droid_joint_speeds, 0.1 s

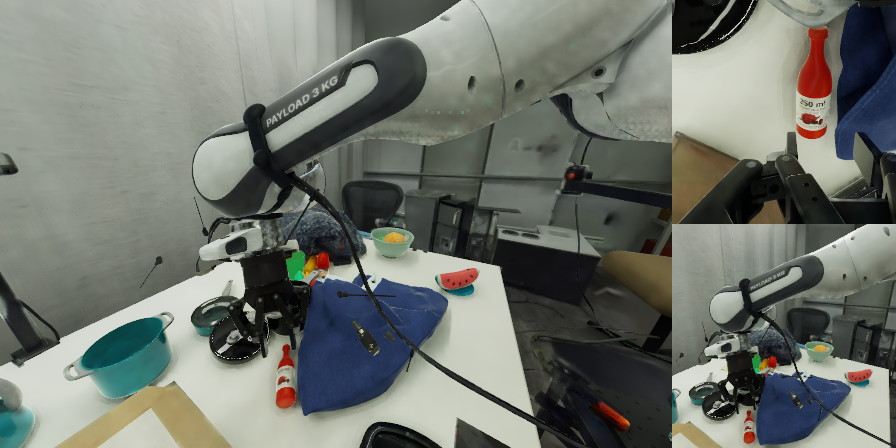R joints 10 51 -1 -66 14 100 -127, 667 171 89, -32 19 -93, -73 -68 11, 45. Camera 429 357 410, 50 -80 -33, -85 -53 -1

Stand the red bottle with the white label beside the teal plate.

[-0.01, 0.01, 0.02, 0.02, -0.02, 0.00, 0.01, 0.48]
